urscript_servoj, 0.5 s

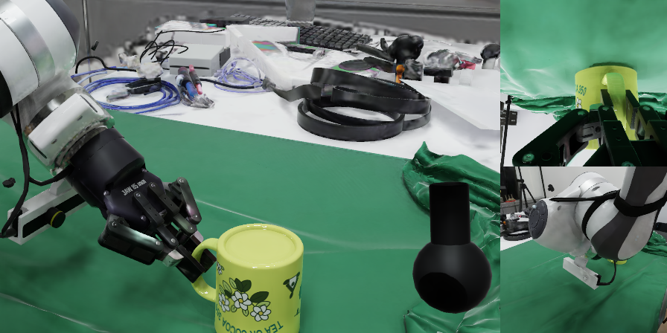R joints 44 36 -29 -133 -46 132 153, 432 -65 54, -6 -80 -60, 100 -8 0, 18. Camera -152 -398 459, 83 39 -40, 42 -91 0
servoj([0.7694, 0.6362, -0.5002, -2.3163, -0.7997, 2.2999, 2.6712])
rq_move(204)

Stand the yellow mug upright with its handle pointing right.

servoj([0.6183, 0.2801, -0.5883, -2.4995, -0.6183, 2.5420, 2.3461])
rq_move(255)
